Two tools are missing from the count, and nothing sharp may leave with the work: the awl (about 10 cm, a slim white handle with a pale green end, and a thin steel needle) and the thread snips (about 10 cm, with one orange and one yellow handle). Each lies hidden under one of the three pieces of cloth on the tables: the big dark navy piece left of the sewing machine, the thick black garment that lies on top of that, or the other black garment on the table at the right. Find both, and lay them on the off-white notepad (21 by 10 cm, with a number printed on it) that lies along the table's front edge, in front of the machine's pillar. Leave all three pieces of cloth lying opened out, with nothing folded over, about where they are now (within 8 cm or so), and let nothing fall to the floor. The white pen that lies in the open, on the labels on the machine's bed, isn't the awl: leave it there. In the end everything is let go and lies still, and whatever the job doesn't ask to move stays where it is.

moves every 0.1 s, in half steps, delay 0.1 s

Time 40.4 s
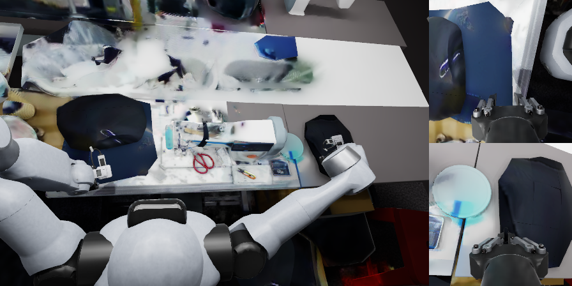C564 R685771359519594529594474522010e616641298 L425769321491596526528527408043e407609293

hold
hold
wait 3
R510500509502500499491e503508501
R539500529506498494491e509532508
R576498550511498488491e516558509
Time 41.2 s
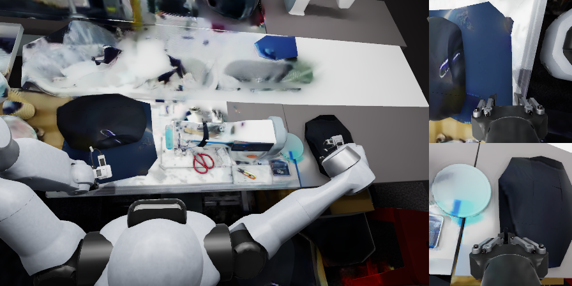C564 R686772360520594529594473522010e616643298 L425769321491596526528527408043e407609293

R597492556512498485491e520572508
R596484548512498485491e520568504
R572484531511498488491e513546500
R535490516506498494491e506522500
R511494507
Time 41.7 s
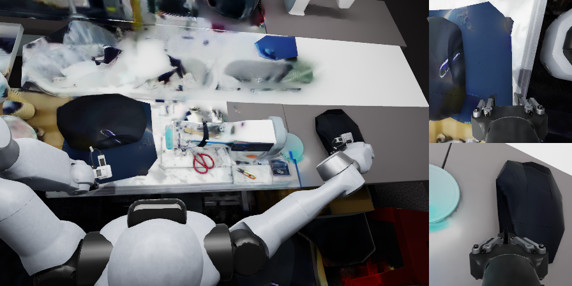C564 R704770369528589537590463521010e620655299 L425769321491596526528527408043e407609293

R502496506
R501496504
R501498504
R501498504
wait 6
R498500507 L502500512
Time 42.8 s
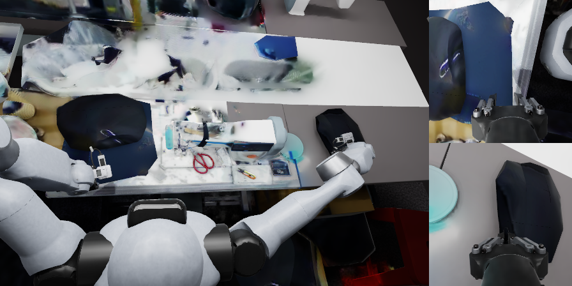C564 R705770369528588538590462521010e620656299 L425769321491596526528527408043e407609293

R496500514503500501491 L502500525
R496500518 L503500535
R494502519503498503491 L503500535
R493502517 L503500535
R493500517 L501498535
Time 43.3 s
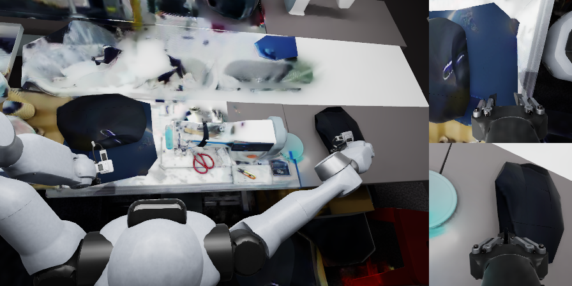C564 R704770373527588540591463521010e620658300 L425769327491596525528527408043e408610294

R494500515503500501491 L502498531
R493504517 L502500531
R492506515503498501491 L503500533
R492508515 L503500535
R491506516501498502491 L503500535
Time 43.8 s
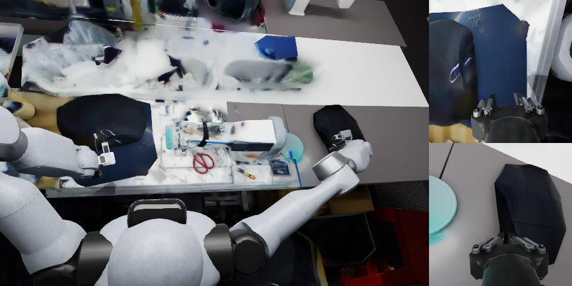C564 R703771376526587541591463520010e619660301 L426769334491596525528527408043e410611296

R491506516501498502491 L503500535
R493506517503498501491 L503498535
R492506515 L503498533
R491510510 L502500531502498499500
R491514505 L503500533
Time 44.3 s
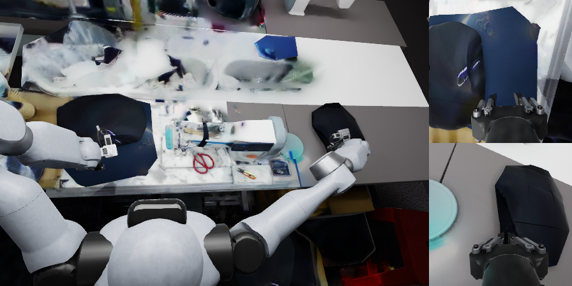C564 R702773379525587543591464521010e619663302 L426769341491596526528527408043e411611298

R491516503 L505500532
R491518503 L503498535
R491518503 L503500535e494512508
R490520501 L503500535e494512508
R492516503 L505500532
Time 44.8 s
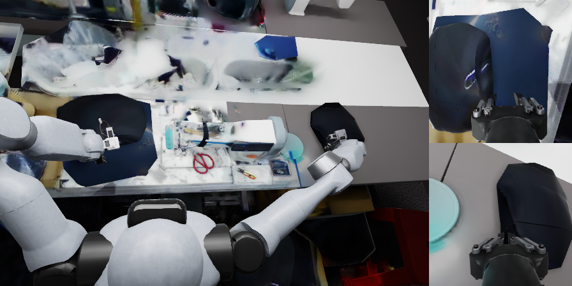C564 R700776380525587543591464521010e619665303 L427769348491596526529527408043e412613300

R492514503 L503498533
R496510501 L503498533
R496508501 L503500535
R496508501 L503500535
R496510501 L503500535
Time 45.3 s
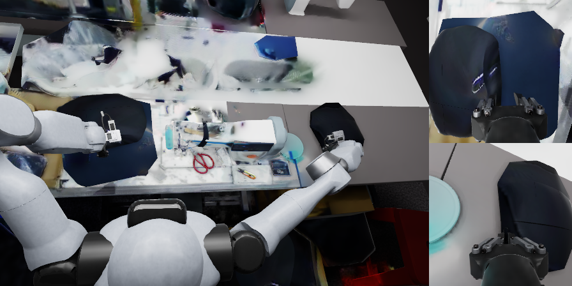C564 R700779380525587543591464521010e618667303 L428769355491596526529527408043e413615303

R498510501 L503498535501498502500
R498508501 L504500530
R498506501501500502517 L505500520e493508504
R496504501501500502517 L501500508e487506500
R498502501500498500514
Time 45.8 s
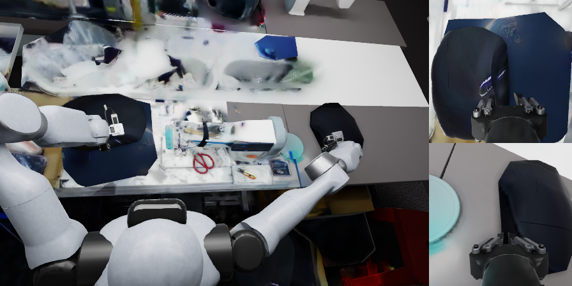C564 R700781380525587544591464520016e618668304 L428769361490596526529527408043e414617305

R499500498498500501505
hold
hold
hold
R497492497500500500505
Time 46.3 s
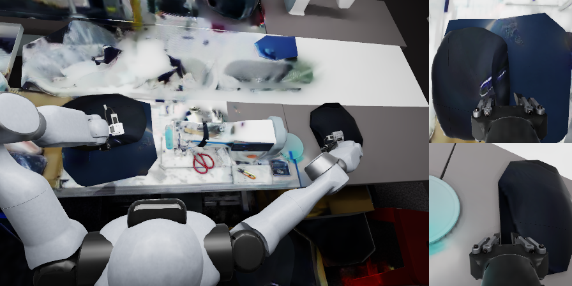C564 R700780380524587543591464520025e618668304 L428769361490596526529527408043e413617305

R496484495500500500505
R496480495
R497482492
R497484492
R499484492
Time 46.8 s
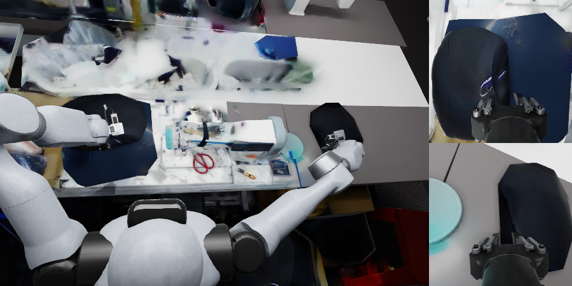C564 R699777380524587543591464521029e619663303 L428769362490596526529528408043e413617305

R500490494
R500490494
R500490494
R500490494
R500492494
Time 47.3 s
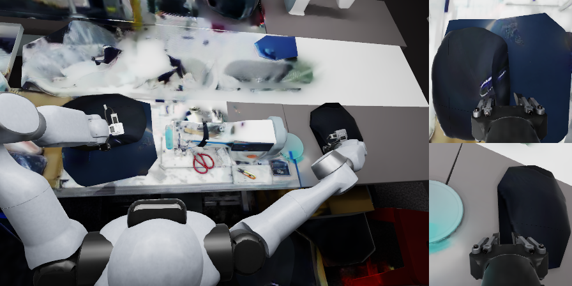C564 R698773379524587544591464521029e619660302 L428769362490596526529528408043e413617305

R500492494
R500492494
R500492494
R500492494
R500492494
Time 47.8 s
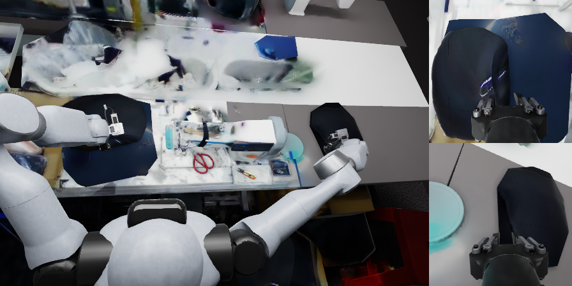C564 R698771378524587544591464521029e619657301 L428769362490596526529528408043e413617305

R500492494
R500492494
R500492494
R500494494
R501498496
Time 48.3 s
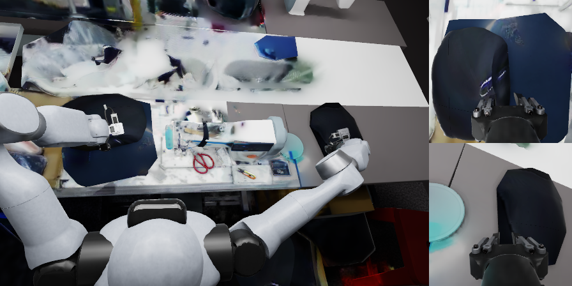C564 R698769378524587544591464521029e619655300 L428769362490596526529528408043e413617305

R501500496
R501502497
R501502497
hold
hold
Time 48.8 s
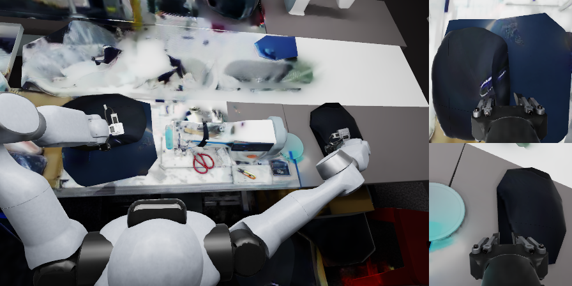C564 R698769377524587543591464521029e619654300 L428769362490596526529527408043e413617305

hold
R501500497499498498500e500500500
R504502494496494495500e500500500
R506504492491488492500e499502503
R507504489487480487500e499502503
R509504489486474484500e497500503
R509504489483472482500e497500505
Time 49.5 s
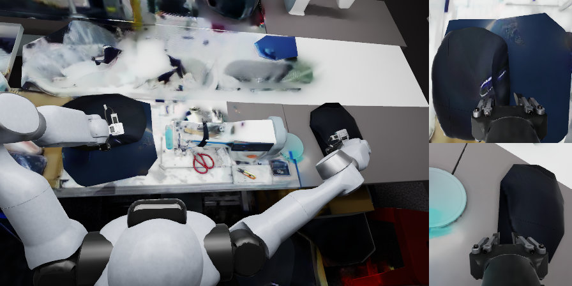C564 R700770375526588540585460533029e619655300 L428769362490596526529527408043e413617305

R509506484480468479500e496500506
R509506484478464478500e496500506
R509508482476460479500e496500508
R508508480474458479500e496502508
R510506480471458478500e496500508
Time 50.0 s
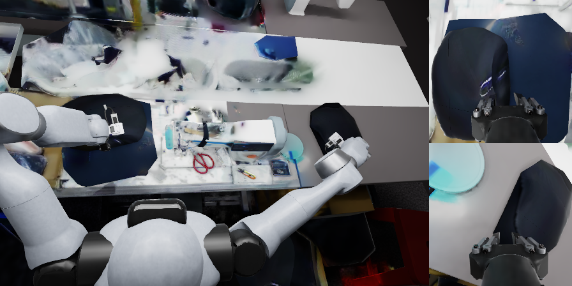C564 R703772369532590531561456565029e618655301 L428769362490596526529527408043e413617305

R510502480472458480500e494500508
R506504481473460482500e494500508
R509504476471460482500e496502506
R506506475470462487500e496502506
R506504479473466488500e496504506
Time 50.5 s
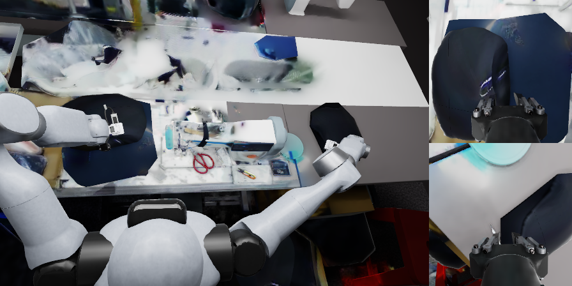C564 R706773362538590520525469592029e617655302 L428769362490596526529527408043e413617305

R509500482477470489500e496502506
R506500485480474492500e497500505
R505502484481480494500e497500503
R502500489485486494500e497500503
R501498497492490496500e497498503
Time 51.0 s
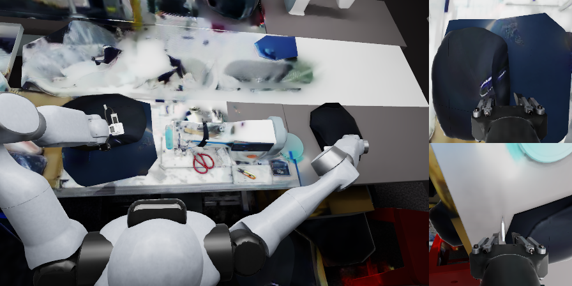C564 R708773357542590512501487599029e617656303 L428769362490596526529527408043e413617305

Re499498503
hold
hold
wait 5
R502512499500500500495 L500510500
R502524499500500500495 L498518501500498500500
